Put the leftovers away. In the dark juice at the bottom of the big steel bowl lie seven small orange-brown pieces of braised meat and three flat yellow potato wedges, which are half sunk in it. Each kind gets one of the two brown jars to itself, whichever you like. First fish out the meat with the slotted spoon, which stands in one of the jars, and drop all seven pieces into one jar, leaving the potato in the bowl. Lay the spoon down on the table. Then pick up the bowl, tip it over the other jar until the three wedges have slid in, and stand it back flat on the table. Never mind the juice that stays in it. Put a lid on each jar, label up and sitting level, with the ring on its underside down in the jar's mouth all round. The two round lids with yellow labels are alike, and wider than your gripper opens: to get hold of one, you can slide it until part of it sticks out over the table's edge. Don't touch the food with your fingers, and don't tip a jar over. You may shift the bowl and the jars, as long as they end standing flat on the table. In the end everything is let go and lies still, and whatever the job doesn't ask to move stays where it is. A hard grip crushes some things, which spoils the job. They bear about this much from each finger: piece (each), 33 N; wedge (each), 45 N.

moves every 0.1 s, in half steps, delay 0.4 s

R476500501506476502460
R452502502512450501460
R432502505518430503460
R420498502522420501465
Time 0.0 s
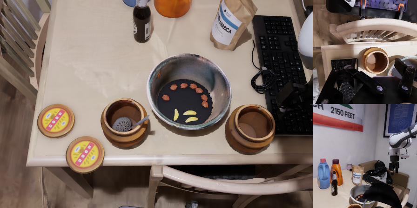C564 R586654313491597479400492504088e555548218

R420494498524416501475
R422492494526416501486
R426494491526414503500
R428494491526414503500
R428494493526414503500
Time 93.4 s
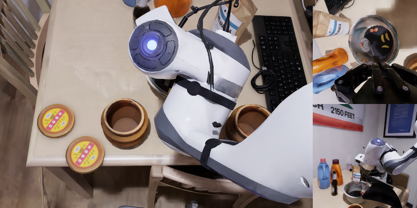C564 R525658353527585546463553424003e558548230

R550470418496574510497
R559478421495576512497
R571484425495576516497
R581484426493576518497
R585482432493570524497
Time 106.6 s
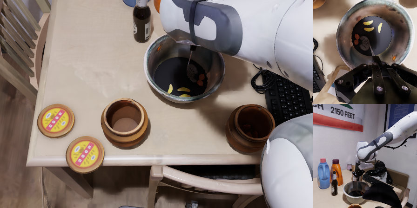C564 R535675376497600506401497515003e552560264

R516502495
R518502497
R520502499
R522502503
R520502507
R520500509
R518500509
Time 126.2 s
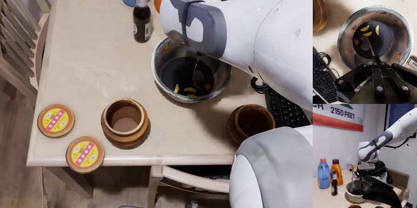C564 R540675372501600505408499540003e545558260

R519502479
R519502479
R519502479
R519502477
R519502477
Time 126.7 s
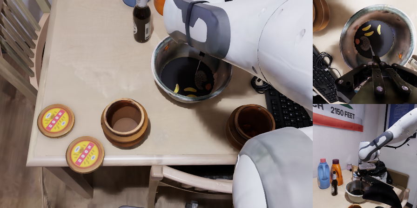C564 R541675371501600505408499540003e545558260

R519502477
R519502479
R519502479
R515502481
R513502481
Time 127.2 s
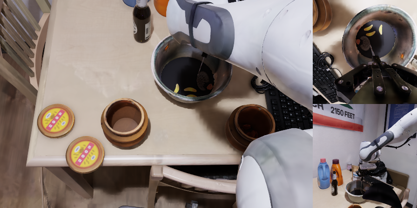C564 R543675370501600505408499540003e546557259

R511502483
R511502483
R511502483
R509502486
R507502488
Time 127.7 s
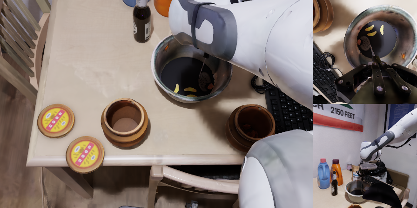C564 R544675370500600505408499540003e546557259

R504502492
R500502496
hold
hold
R496502500
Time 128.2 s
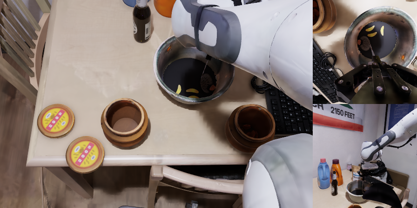C564 R546675368500600505408499538003e547556257

R496502500
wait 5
R504500500
R510498500
R514496497
R518494495
R520490495
R520488493
R518484493
R516480491498498500497
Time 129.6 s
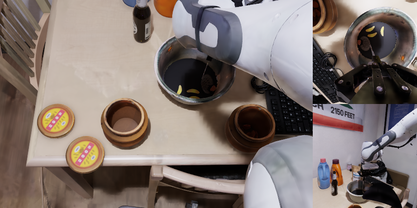C564 R546675368501600505408499538003e547556257

R516476491
R514472491
R508468494498498496497
R502466498496498492497
R494466502495498488497
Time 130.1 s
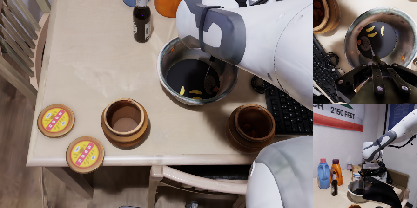C564 R548675367501600504408499538003e547556257

R486466509493500484497
R477468517491502476497
R469470525489504472497
R465474534489504468497
R464482542488504466497
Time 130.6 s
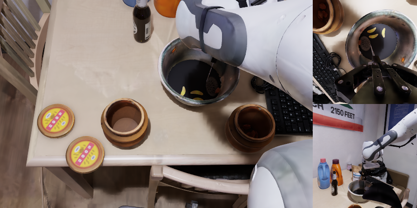C564 R548673365504600501407504536003e546556256

R464488548488504462497
R462492550486504461497
R458486552486504461497
R456478554488506462497
R452462556490506466497
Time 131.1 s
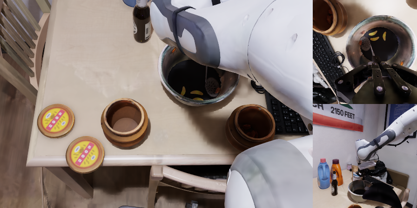C564 R541670365521597494409522534003e541558260

R451450558491506468497
R446434556493502472497
R440422555495498476497
R456440544499500484497
R474458535502502490497
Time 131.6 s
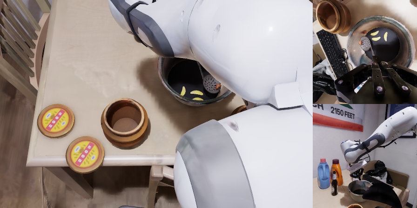C564 R533668369541590485415544531003e533566268

R491478528502504494497
R503486522502504496497
R505488520
R505488518
R501488518
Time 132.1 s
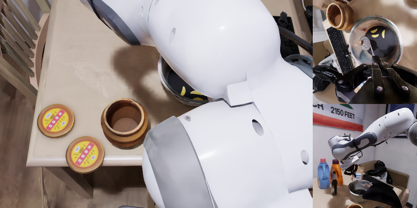C564 R525660373548586484419551528003e527571273

R497490514
R494492508
R494496504
hold
hold
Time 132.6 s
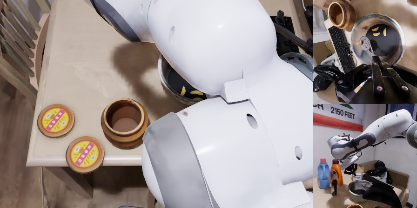C564 R526659375550585483420552529003e527573275

hold
hold
hold
hold
hold
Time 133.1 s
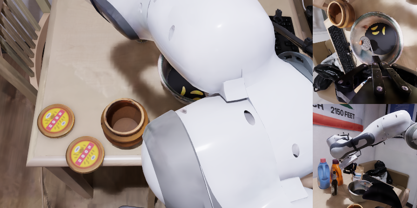C564 R526658376549585483420552530003e528572274

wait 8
R520478461
R541454426500500502497
R561442391502500506497
R572434367504500510497
R583446348509500516497
R589462338513498519497
R593478342515498527497
R593486346518498533497
R586488370520498541497
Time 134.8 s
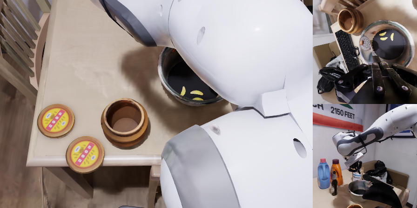C564 R535650362549585482420552530003e534562262

R577488390522496547497
R564486417525496555497
R555486435527496559497
R550486450527496559497
R548486460529496559497
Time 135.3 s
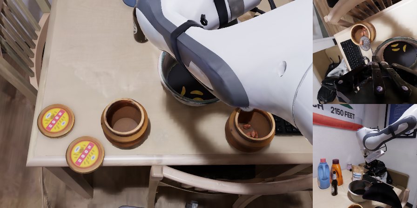C564 R553646340535593488414537534003e550550235

R546490464529496559497
R549490468529496559497
R551492470529496557497
R551494474531498557497
R551498476531498557497
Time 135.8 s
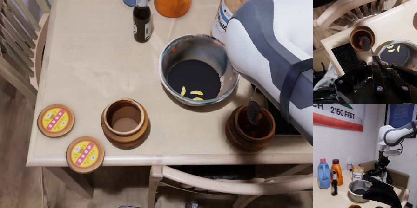C564 R565644331507600499407507537003e561548215

R551500478531498557497
R553506480531500557497
R553508484531500555497
R546510488528500551497
R540510492526500547497
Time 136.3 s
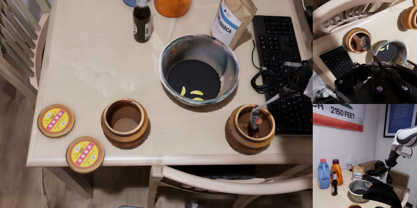C564 R578645324471595513412468535003e571552201

R526504497522500539497
R518496501517498531497
R501474512511498516497
R489454519506500502497
R471428529499500486497
